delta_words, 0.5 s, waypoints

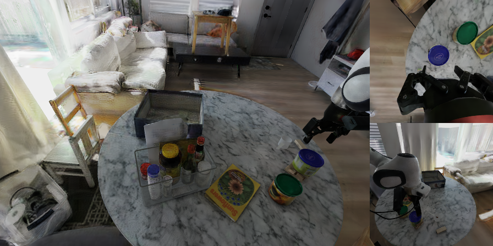R 515 431 468, 0 100 2, -100 0 -7, 89. Camera 600, 4 63 78, 100 -7 0

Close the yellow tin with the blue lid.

R left 2 up 8 near 6 tipnear 1 ccw 1
